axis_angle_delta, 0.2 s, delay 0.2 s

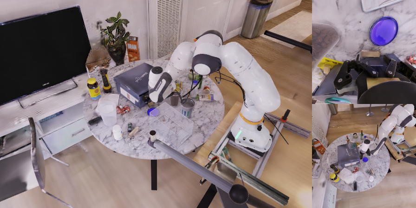R 620 74 34, 22 -13 -97, 40 92 -3, 88. Camera -80 898 1074, 45 -55 -70, -78 -63 0

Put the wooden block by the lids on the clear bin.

position: 0.4 0.0 -1.1; rotation: 0.99 -0.08 -0.13 1.2
